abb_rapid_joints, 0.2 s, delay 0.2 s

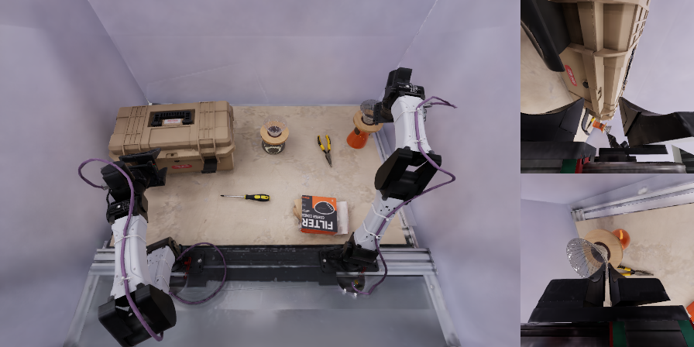R joints -14 118 119 -61 20 82, 489 -445 196, 37 -43 -82, -89 8 -44, 4. L joints 23 44 33 -14 14 -84, 297 349 205, 89 12 -44, 43 6 90, 69. Camera -110 11 854, 48 -1 -88, 0 -100 1
T_ROB_R: MoveAbsJ [-13.5,118.3,119.4,-61.2,20.3,81.8], vmax, fine, tool0;
T_ROB_R: g_MoveTo 4.2;
T_ROB_L: MoveAbsJ [23.4,44.5,32.7,-14.3,14.2,-83.7], vmax, fine, tool0;
T_ROB_L: g_MoveTo 68.8;

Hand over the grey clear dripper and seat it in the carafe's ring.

T_ROB_R: MoveAbsJ [-13.5,117.5,118.5,-61.0,19.1,81.8], vmax, fine, tool0;
T_ROB_R: g_MoveTo 0.0;
T_ROB_L: g_MoveTo 70.2;
